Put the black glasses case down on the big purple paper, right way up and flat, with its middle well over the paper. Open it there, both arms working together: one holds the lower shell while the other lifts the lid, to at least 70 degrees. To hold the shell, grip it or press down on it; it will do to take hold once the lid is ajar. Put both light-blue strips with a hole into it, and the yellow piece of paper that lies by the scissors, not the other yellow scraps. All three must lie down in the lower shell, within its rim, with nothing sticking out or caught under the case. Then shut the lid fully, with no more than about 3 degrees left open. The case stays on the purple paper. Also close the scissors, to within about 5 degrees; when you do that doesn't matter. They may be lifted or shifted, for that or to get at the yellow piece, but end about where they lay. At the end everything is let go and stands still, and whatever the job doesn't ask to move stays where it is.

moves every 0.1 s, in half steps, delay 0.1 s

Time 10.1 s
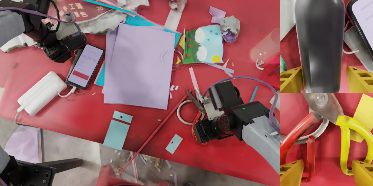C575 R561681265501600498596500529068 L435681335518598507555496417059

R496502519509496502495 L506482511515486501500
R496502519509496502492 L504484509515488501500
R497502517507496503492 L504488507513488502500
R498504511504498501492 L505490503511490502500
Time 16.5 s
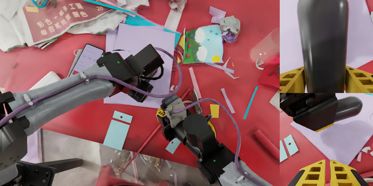C575 R517670280447555564579506561001 L500673299517597517579497439050

R461466528537484513500 L498550498499498506514
R472460522531488510500 L500546500499498506513
R479460518524492509500 L497544496498498509508
R484470513520494506500 L491544494496498511500
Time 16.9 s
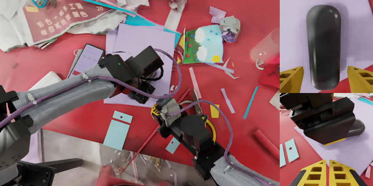C575 R513670282440546566575503566000 L500674300518597518579497439062

R488476511515496505500 L491544496496498511500
R488480511513496504500 L494542499495498513500
R489484508511496504500 L500538508495498513500
R493488507509496502500 L507534515494498511500
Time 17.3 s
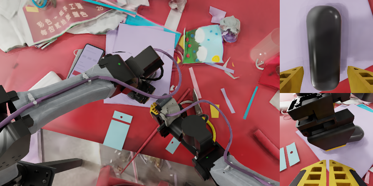C575 R512668283439542567574501567000 L501674300518597518579497439062

R495488505507498503500 L500534510495498513500
R497490505 L496532509495498513500
R499494504 L493536505493500514500
L493536507493500514500
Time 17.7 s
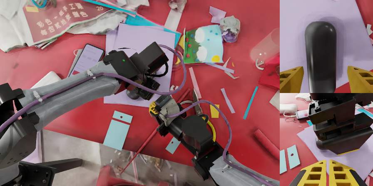C575 R512667284437539567573499568000 L504673303519596519579496439062

L493538507493500514500
L491538508493498514500
L492538510495498513500
L489540508493498514500
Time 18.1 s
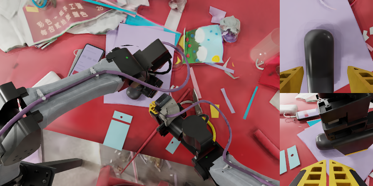C575 R512667284437539567573499568000 L507672304520596520579496439062

L485540507493498514500
L482542504493498514500
L480542502493498514500
L482542500493500514500
